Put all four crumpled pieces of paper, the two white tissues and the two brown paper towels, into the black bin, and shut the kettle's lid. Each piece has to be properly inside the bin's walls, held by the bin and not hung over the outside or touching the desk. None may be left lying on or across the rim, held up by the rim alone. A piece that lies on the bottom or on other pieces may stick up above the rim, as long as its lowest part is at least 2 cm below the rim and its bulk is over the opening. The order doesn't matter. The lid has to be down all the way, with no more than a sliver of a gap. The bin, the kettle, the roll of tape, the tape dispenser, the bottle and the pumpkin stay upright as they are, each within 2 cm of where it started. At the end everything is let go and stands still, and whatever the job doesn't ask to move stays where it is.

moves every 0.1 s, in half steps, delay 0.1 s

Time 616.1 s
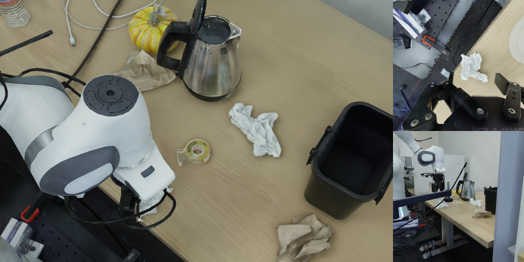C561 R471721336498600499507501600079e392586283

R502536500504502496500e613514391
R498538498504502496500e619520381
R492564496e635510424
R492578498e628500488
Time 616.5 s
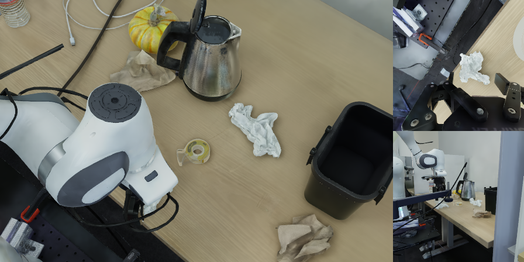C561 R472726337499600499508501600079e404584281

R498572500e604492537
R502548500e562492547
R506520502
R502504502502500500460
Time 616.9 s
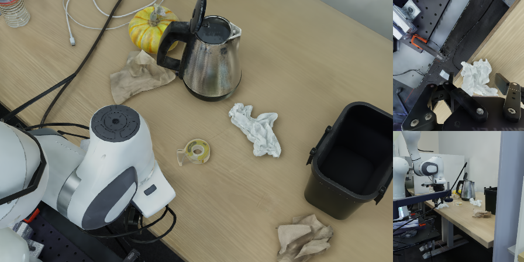C561 R471737336500600500508500600079e420584284

R500500502500500500460
R500498500500500500460
R500498500500500500460
R500496500500500498460
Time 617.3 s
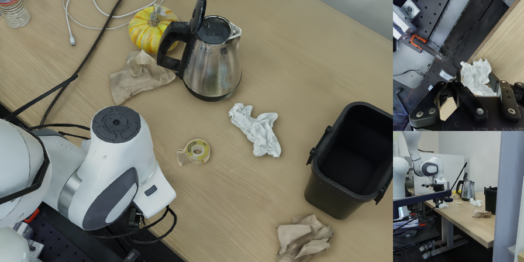C561 R472737337500600500509500600051e421583284

R500496498500500500460
R498498500500500500460
R498500500500500500461
R498500500500500500463
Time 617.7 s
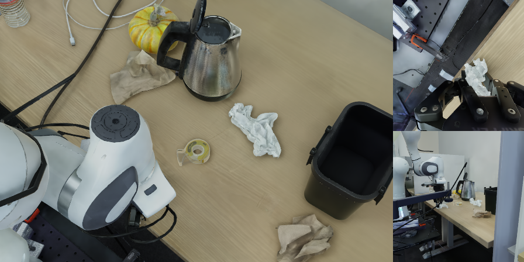C561 R472737336500600500509500600038e421584284

R500500500500500500463e504502494
R500500500500500500463
hold
hold
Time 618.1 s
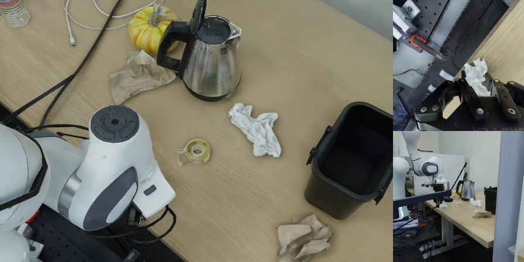C561 R472737336500600500509500600038e421584283

hold
hold
R502474500
R502448500
R520414499
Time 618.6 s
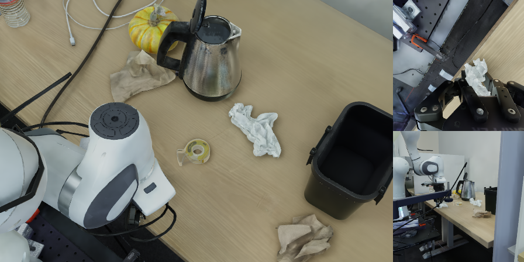C561 R472736337500600500508500600038e420584281

R534402501500502500490
R562404507
R579414511498502502490
R595428514498502502490
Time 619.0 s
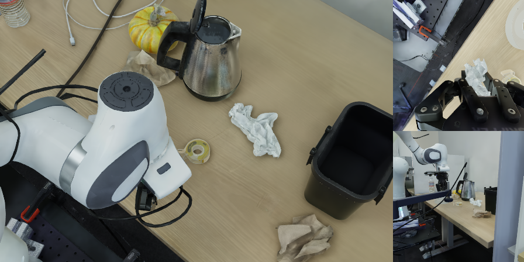C561 R481715338501600500510499599038e410591262

R599434516500502502490
R603442515500504500490
R607446513
R611450515498502502490
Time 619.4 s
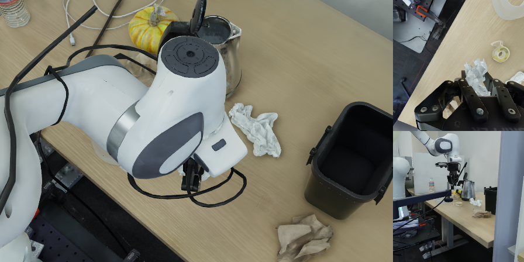C561 R502701341501600501513499599038e417588269

R613452517498504502490
R615454515
R613458515500504500490
R615460513
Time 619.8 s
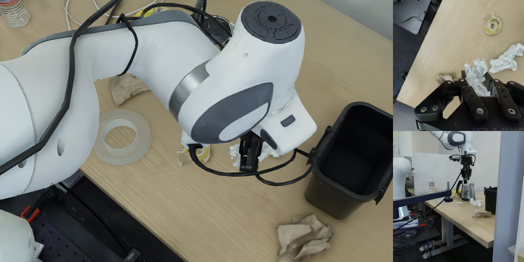C561 R522692344501600500515500599038e426584283

R617462515498502502490
R621466517498502502490
R625468521498502500490
R627480516
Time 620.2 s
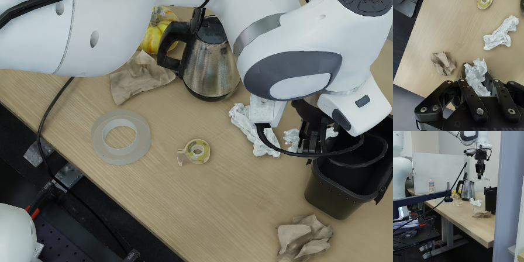C561 R544684347500600500518500598038e432586316

R623482511502502502490
R599500510
R579524513
R548546508498502500490
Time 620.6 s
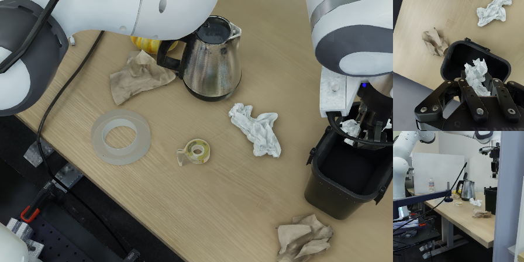C561 R570682350500600500519500598038e450602337

R528546501
R508524500
R506508500
R504500496
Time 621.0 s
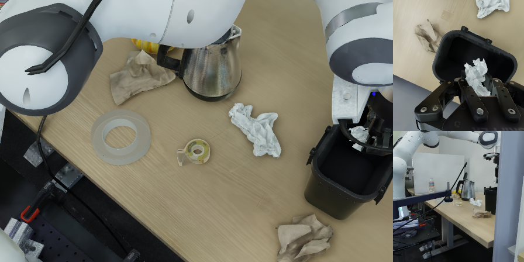C561 R574690351499600500520500598038e456608340

R504500496
R504500496
hold
hold
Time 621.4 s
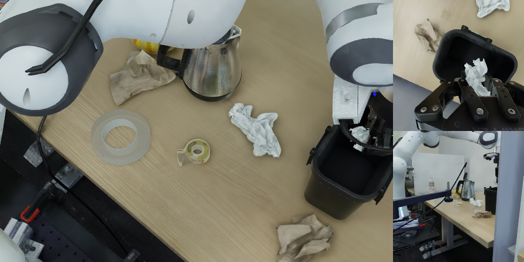C561 R575690351499600500520500598038e456608340

hold
R502522504500502500490
R501542512500504500490
R501564512
R500566508
R500562502
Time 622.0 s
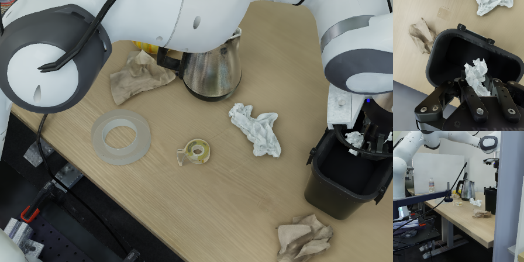C561 R575697353499600499522501598038e457610342

R502562502
R502564502
R500564502
R500560502
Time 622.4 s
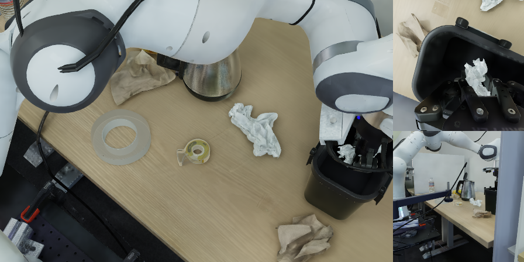C561 R575712353499600499522501598038e459614344

R500554502
R500548502
R500542500
R500534502
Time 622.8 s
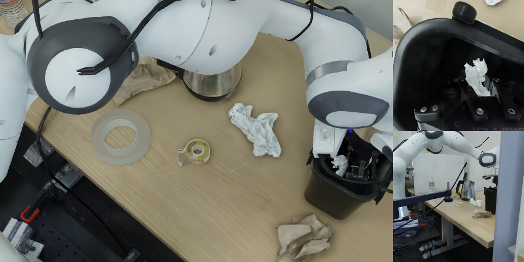C561 R575722353499600499522501598038e461618345

R500528502
R500520502
R500516500
R500506500502502500518
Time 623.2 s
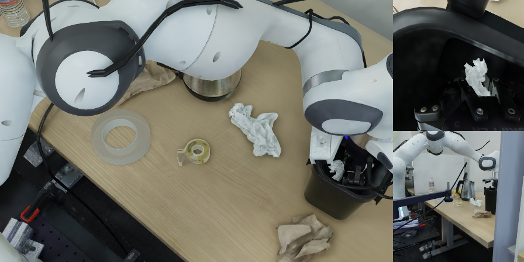C561 R575728353500600500522501598038e463620346

R500502502502502500518
R500498502500500500518
R498498502500500500511
hold
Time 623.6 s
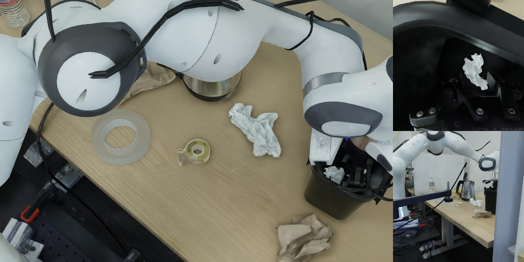C561 R575729353500600500522500597054e463620346

hold
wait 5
R500472500
R500446500
R498404500
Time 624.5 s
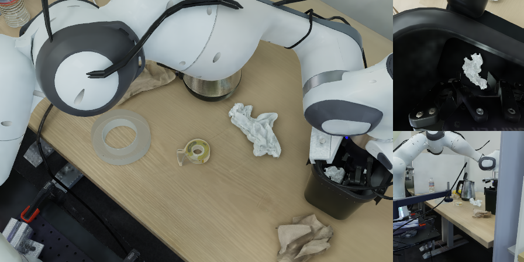C561 R575726353500600500522500597056e462619345

R498386500
R498380500
R496384500498498500500
R480408505498494500500
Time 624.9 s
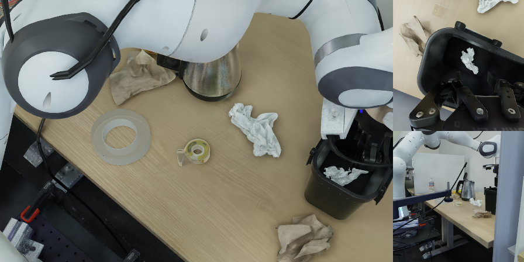C561 R575702353500600500522500598056e457610341

R463428514500492500500
R429458525500488500500
R405472532498486500500
R388492539500482500507
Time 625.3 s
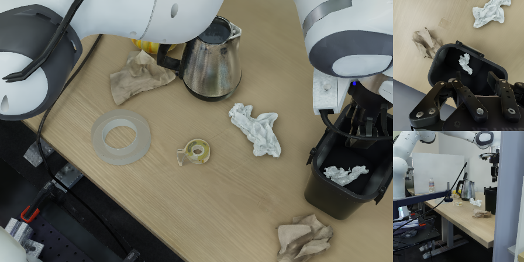C561 R565689357500600500515500599056e448601336

R386504539500480498507
R387520535500480498512
R388526537500478498506
R390530539500476498512
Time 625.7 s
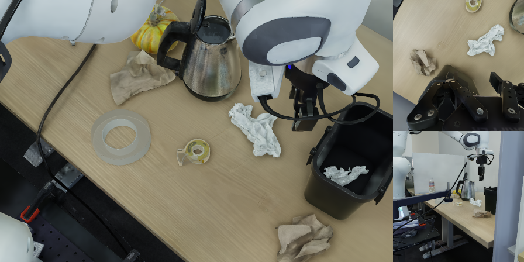C561 R541690366500600500499500600066e434589324

R392530537500476498507
R392534539500476500512
R396534541500476500506
R398536547500476498509
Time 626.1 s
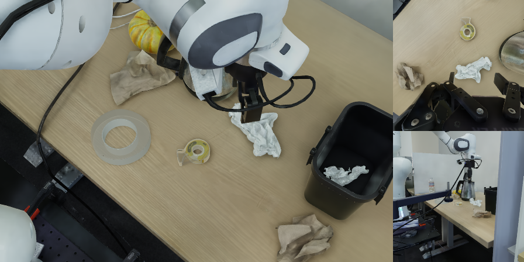C561 R520696373500600500483500599077e429584311

R398534551502476498500
R398534555502478500505
R404534554500478500500
R407534562500478498500
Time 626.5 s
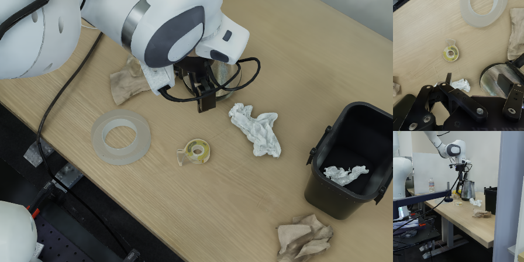C561 R498703384500600500465500594086e426583305

R407536568500478498500
R413536572500480500500
R415536578500482500500
R424534581500486500500
